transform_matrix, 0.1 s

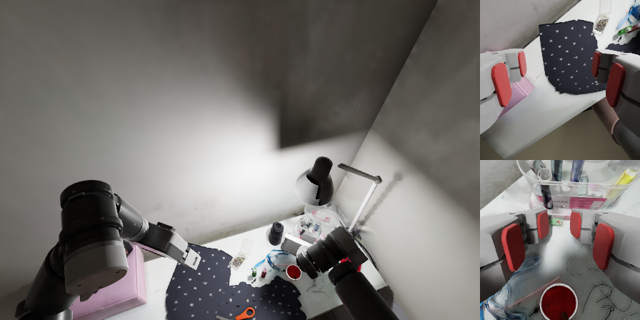R 471 -271 29, 50 -26 -82, -48 -88 -1, 36. L 339 171 238, 20 -6 -98, -37 -93 -1, 104. Base. Camera 77 -1 905, 69 -2 -72, -1 -100 1
right matrix: 0.720 -0.481 0.500 0.471 -0.403 -0.876 -0.264 -0.271 0.565 -0.011 -0.825 0.029; gripper: 0.036
left matrix: 0.907 -0.371 0.198 0.339 -0.366 -0.928 -0.064 0.171 0.207 -0.014 -0.978 0.238; gripper: 0.104
base: 0.000 0.000 0.000

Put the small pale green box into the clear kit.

right matrix: 0.657 -0.465 0.593 0.476 -0.358 -0.885 -0.298 -0.274 0.663 -0.016 -0.748 0.033
left matrix: 0.907 -0.371 0.198 0.339 -0.366 -0.928 -0.065 0.171 0.208 -0.013 -0.978 0.238; gripper: 0.105
